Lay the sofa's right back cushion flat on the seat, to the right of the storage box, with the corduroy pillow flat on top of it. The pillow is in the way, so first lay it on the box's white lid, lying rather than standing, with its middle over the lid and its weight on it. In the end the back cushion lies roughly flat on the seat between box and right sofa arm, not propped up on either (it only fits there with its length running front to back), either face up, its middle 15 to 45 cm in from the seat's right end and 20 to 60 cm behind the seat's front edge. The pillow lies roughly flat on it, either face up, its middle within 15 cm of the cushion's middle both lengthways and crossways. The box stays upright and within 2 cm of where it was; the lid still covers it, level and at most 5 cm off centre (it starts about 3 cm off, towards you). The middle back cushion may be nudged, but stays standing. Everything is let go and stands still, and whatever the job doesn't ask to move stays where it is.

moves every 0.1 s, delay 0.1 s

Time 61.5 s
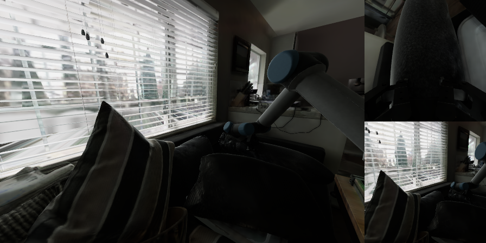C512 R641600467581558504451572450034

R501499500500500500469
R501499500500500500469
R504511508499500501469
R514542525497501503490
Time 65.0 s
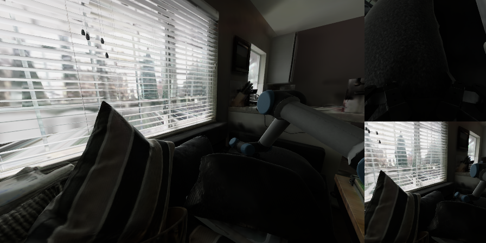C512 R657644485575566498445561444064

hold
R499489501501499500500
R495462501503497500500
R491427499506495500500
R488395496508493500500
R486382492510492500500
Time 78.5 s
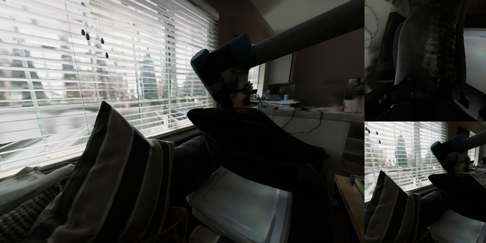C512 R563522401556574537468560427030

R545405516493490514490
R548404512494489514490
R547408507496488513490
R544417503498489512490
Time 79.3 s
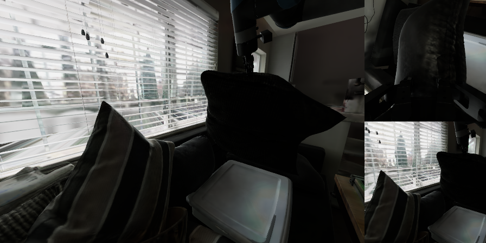C512 R583484406535586536471547417030

R508482499501498502490
R504489500
R501492501
R500494501
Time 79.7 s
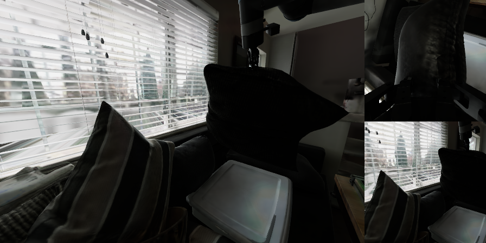C512 R586480405532587537472546416030

R500495501
R500496501
R500497501
hold
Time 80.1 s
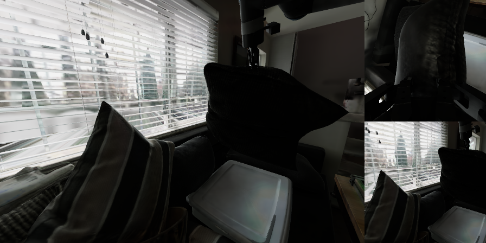C512 R586478405532587538472547416030

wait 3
R500501501
R500502506499498500490
R500503513497497501490
R501504523495495502490
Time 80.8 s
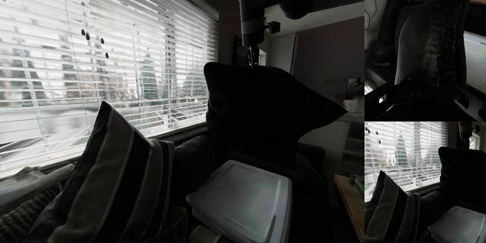C512 R586478406531587538472547416030

R502506533493493503490
R503507544492491504490
R505508555491489505490
R508508565491487506490
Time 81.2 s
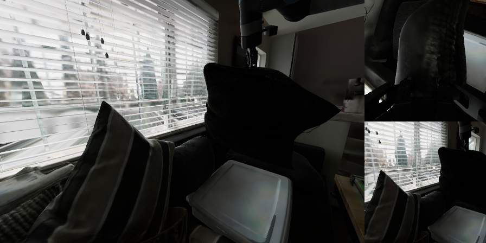C512 R587479413528589535475542413030

R513508574492485507490
R518508583493483508490
R525507590494481509490
R532506597496480509490
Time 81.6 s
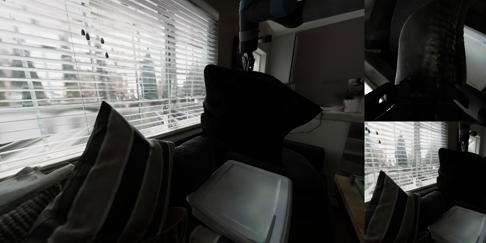C512 R590480429519593531484535408030

R540505602498478509490
R548503605500477509490
R557501607503476508490
R566500606506475508490
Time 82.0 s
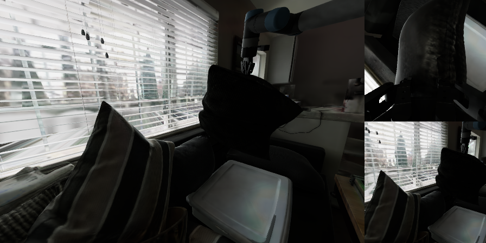C512 R599481453506595531498531405030

R574498604509475507490
R581497601511475505490
R587495595513475504490
R591494589514476502490
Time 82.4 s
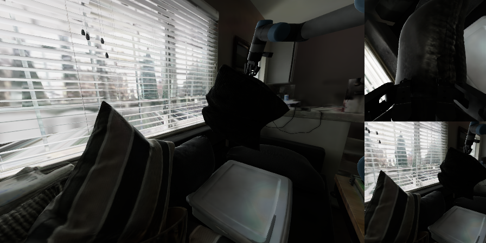C512 R616480477494593537516537409030

R593494581515477500490
R593493573516479499490
R590493564516481498490
R585494555515483497490
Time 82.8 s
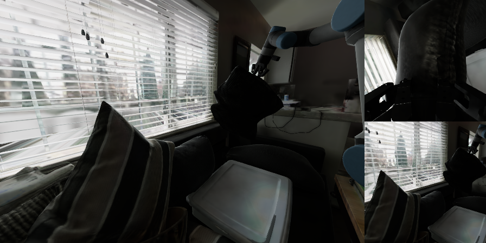C512 R638478497485588546532548418030

R577494546514485497490
R567495537512487497490
R554496528510490497490
R539498520507493498490
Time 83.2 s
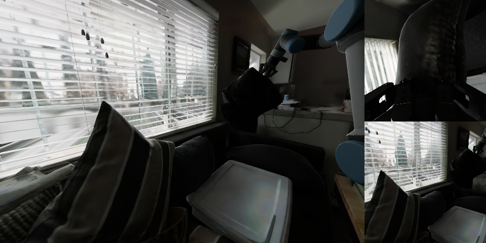C512 R657476509481582554543556429030

R525500513505495499490
R514501509503497499490
R506502506
R502502504
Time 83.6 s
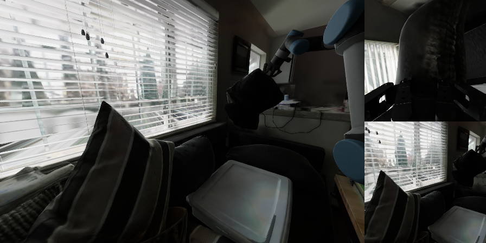C512 R665475512481580557548558434030

R500502503
R499502503
R499502502
R499501502
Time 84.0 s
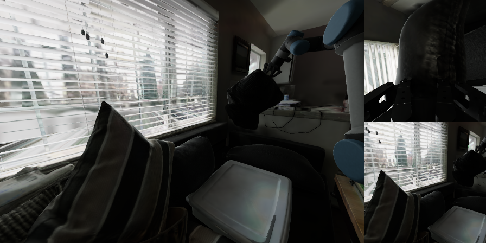C512 R666476512480580557548558435030

hold
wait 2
R501503502501500501490
R502510509503500503490
R505522519506499506490
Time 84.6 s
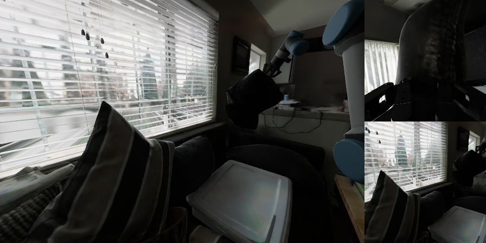C512 R665476513480579557548559435030

R508536528510498510490
R512550534513497513490
R514559535516496515490
R515565532518495516490
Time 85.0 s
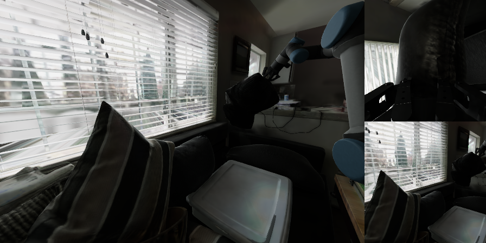C512 R667482519474573563545567441030

R514567524518494516490
R512565515518493515490
R510560506517493514490
R507551499514494511490
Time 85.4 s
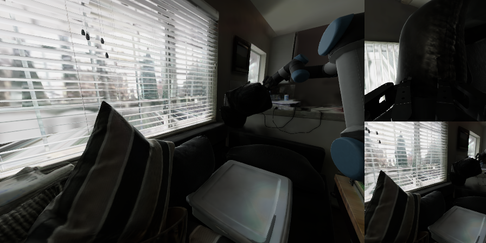C512 R671497527462558572538581454030

R505539495511495509490
R503526495507497506490
R502517496503498503490
R501510497
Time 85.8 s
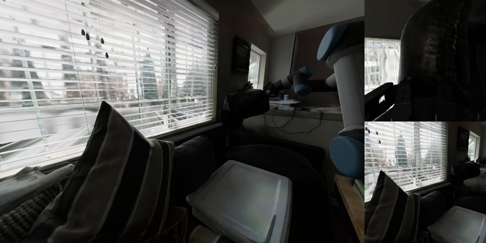C512 R672507526454547575533588465030

R500507498
R500506498
R500505498
R500504498
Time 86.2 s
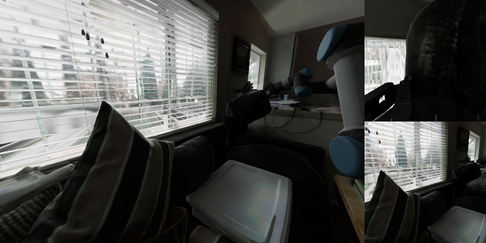C512 R672508526454546575533588466030

R500503499
hold
hold
hold
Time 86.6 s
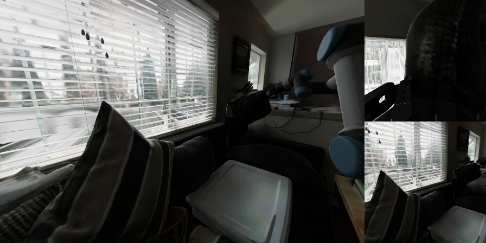C512 R672509526453547575532588465029

hold
R503503497
R506507494
R509511491
R511513489501499500490
R512513488
R512512487
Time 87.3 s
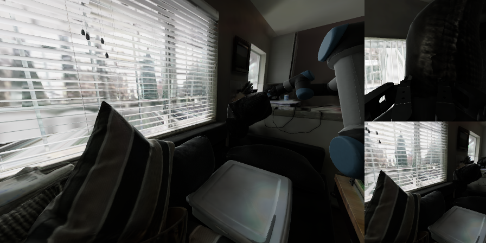C512 R674512524453547575532588465029

R513512487
R511510488
R512509488
R512509487
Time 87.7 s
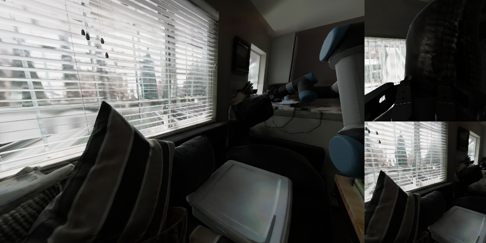C512 R677516521452547575532588466029

R513511487501499500490
R514512486
R514513486
R515513486
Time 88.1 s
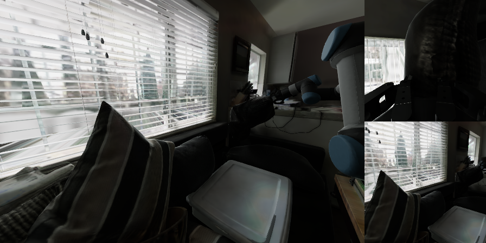C512 R680519518452546575533588467029

R515514486
R513513487
R513513487
R514513487500500500490
